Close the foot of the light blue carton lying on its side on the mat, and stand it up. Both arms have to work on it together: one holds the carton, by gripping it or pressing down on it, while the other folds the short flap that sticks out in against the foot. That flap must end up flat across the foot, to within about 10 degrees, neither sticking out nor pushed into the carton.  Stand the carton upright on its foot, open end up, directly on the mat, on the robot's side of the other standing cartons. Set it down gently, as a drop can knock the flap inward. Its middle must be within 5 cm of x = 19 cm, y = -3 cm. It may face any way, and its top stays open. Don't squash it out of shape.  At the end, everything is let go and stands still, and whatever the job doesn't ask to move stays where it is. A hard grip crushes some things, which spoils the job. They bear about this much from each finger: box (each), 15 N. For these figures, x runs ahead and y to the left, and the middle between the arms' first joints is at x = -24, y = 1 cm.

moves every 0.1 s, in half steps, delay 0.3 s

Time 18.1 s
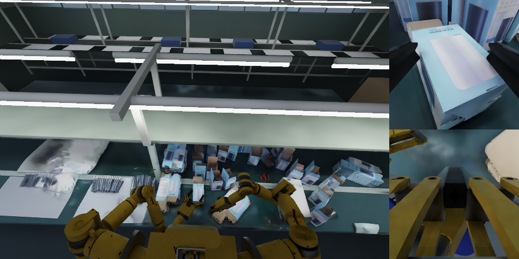C545 R527791339458591502590542507008e623741344 L509798376546537581588494453083e430731348

R500500500500500500540e512480509 L492472500e476508511
R504500504500500500536 L488480501496498500500
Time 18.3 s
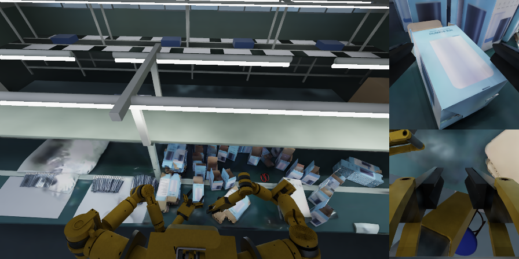C545 R527791339458591502590542507035e624741345 L509796376546538580588494453088e430730349

R500500500500500500520 L488478501492498502500
R500502498500500500508 L484476503490496504500
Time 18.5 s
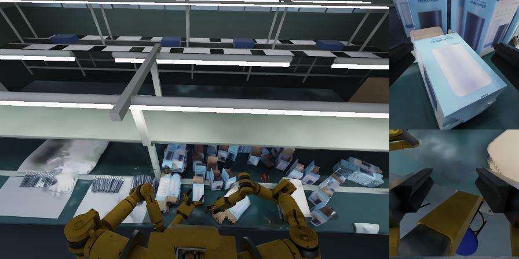C545 R526791339457590502590543508062e624740345 L508793376546538580588495452089e428730350

R496492504500500498500e499470516 L482476503490496504500e477500513
R496484508498502494500e485460525 L482478501488496503500e472508511
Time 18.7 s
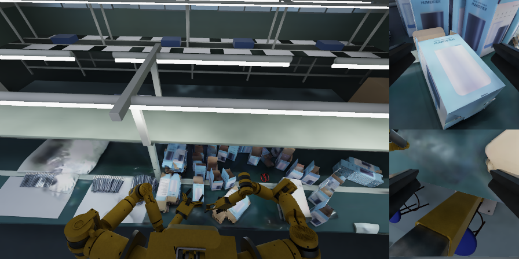C545 R527791339457590502590542508089e625739345 L507791376545541579588494453089e427729351

R491482518500502494500 L476488499486494503500
R485484521500500494500 L476486499488494505500
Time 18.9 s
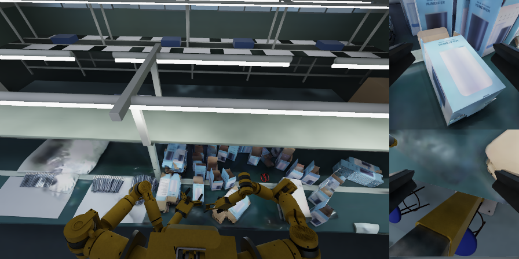C545 R527791339458591501591542507090e624737347 L505788376543544579589495454089e424728353

R485486519500500494500 L478484501490496504500
R485488523500502494500 L478484501488496505500e476506507
